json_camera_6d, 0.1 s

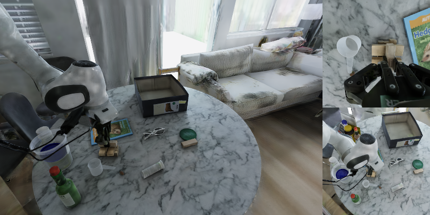R -227 149 672, -1 82 58, -2 -58 82, 16. Camera 570, 1 -82 -57
{"arm": {"position": [-0.227, 0.149, 0.672], "rotation": [-1.000, 0.001, -0.021, -0.017, -0.577, 0.817], "gripper": 0.016}}

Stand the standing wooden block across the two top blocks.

{"arm": {"position": [-0.230, 0.150, 0.672], "rotation": [-1.000, 0.002, -0.014, -0.012, -0.579, 0.816], "gripper": 0.000}}
